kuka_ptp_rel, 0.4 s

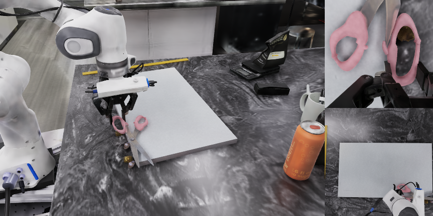R joints -12 -37 -3 -166 -1 127 -104, 299 -78 33, -2 1 -100, -100 0 2, 37. Camera 192 -803 553, 28 78 -55, 94 -34 0

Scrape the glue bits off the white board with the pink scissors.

PTP_REL {A1 0.01, A2 -0.19, A3 -0.12, A4 -0.02, A5 -0.28, A6 -0.28, A7 -0.09}
GRIP(0.2)
